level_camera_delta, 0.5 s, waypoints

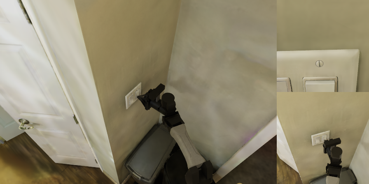R 5 878 635, -77 5 64, 64 3 77, 0. Camera 1188, 0 79 61, 100 0 0

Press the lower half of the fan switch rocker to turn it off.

R532506468500499500526
